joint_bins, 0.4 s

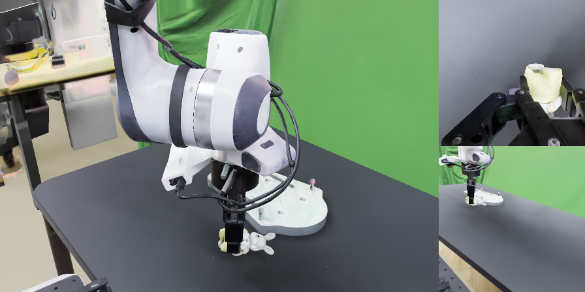R joints -1 16 22 -149 -19 163 74, 393 176 56, 0 0 -100, 61 79 0, 36. Camera 69 -237 499, 52 73 -45, 81 -58 0

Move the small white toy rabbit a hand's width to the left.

147 137 125 140 124 124 147 1
